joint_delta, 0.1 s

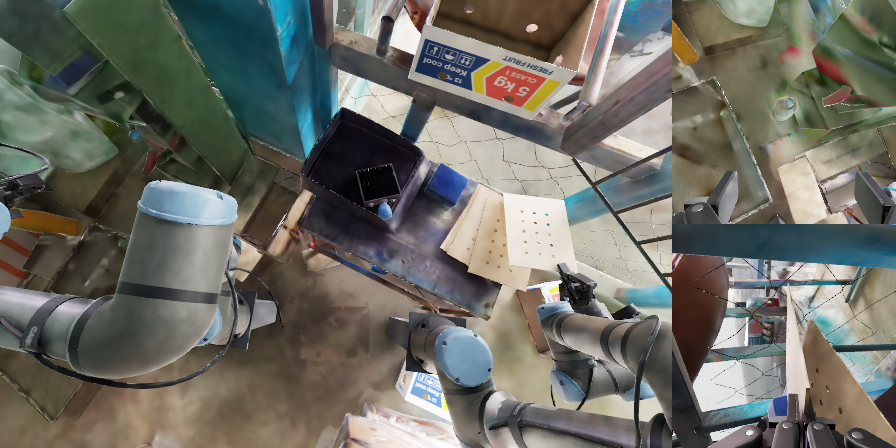R joints -158 -116 -143 -3 159 10, 246 -609 708, 89 27 -36, -35 -9 -93, 4. L joints 0 -75 -115 -75 72 40, 220 704 887, 34 9 -94, 72 -67 19, 88. Camera 80 -9 1626, 22 3 -97, 12 -99 0

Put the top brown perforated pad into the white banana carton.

R486544495448502552496
